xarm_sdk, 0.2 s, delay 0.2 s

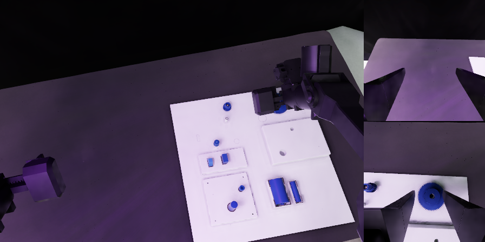R 478 -332 59, 51 0 -86, 0 -100 0, 47. L 352 245 267, 74 -2 -68, 0 -100 3, 86. Camera 157 -4 754, 40 -8 -91, -21 -98 -1
right.set_servo_cartesian([478.4, -332.0, 59.4, 179.8, -30.6, -0.1])
right.set_gripper_position(461)
left.set_servo_cartesian([352.5, 245.2, 266.9, 177.7, -47.3, 1.5])
left.set_gripper_position(850)

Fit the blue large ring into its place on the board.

right.set_servo_cartesian([478.0, -339.3, 49.0, 179.3, -30.4, 0.4])
right.set_gripper_position(475)
left.set_servo_cartesian([352.5, 245.2, 267.0, 177.7, -47.4, 1.5])
